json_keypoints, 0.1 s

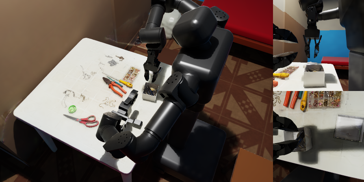R 247 -18 113, -1 12 -99, -99 -11 -1, 24. L 266 144 162, 1 -100 0, 1 0 -100, 25. Camera -81 794 1232, 27 -51 -82, -89 -46 0
{"right": {"points": [247.9, -32.6, 232.4, 269.0, -15.8, 113.4, 225.0, -20.7, 113.2]}, "left": {"points": [265.1, 264.3, 161.4, 266.3, 144.3, 138.9, 266.1, 144.3, 184.3]}}

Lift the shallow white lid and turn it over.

{"right": {"points": [266.4, -77.7, 214.9, 288.3, -68.8, 95.2, 243.8, -70.3, 95.2]}, "left": {"points": [265.4, 264.3, 161.6, 266.5, 144.3, 138.5, 266.3, 144.3, 185.0]}}
